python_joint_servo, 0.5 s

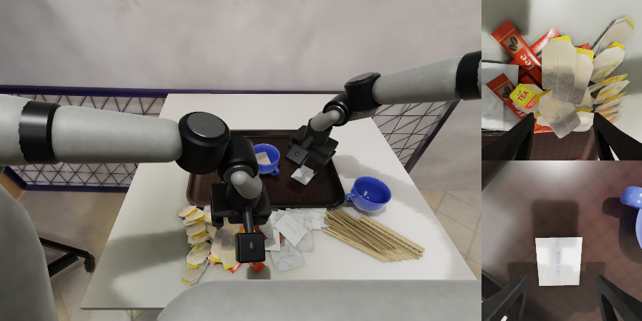R joints 49 163 63 -103 34 -13 -54, 515 -120 52, -2 7 -100, 65 76 4, 61. L joints -69 53 -86 -133 -35 -5 -84, 310 76 93, 1 21 -98, -15 97 20, 53. Torso joints 530. Base. Camera 65 60 526, 70 0 -72, 0 -100 0
right.servo_j([0.861, 2.841, 1.104, -1.805, 0.599, -0.232, -0.945])
right.gripper.move(0.061)
left.servo_j([-1.199, 0.932, -1.499, -2.323, -0.611, -0.094, -1.468])
left.gripper.move(0.053)
torso.move(0.530)
base.move(0.000, 0.000, 0.000)

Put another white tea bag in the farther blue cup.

right.servo_j([0.855, 2.835, 1.104, -1.810, 0.601, -0.232, -0.952])
left.servo_j([-1.257, 0.862, -1.601, -2.285, -0.580, -0.053, -1.431])
left.gripper.move(0.054)
